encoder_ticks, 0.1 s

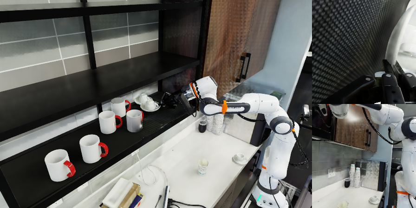R joints 22 -2 11 -92 4 150 76, 618 404 707, 70 50 -51, 32 42 85, 5. Camera -101 1219 1307, 59 -65 -48, -73 -68 0
2295,2021,2170,1003,2092,3754,2912,5

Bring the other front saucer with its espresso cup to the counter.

2312,1905,2143,879,2174,3756,2815,0
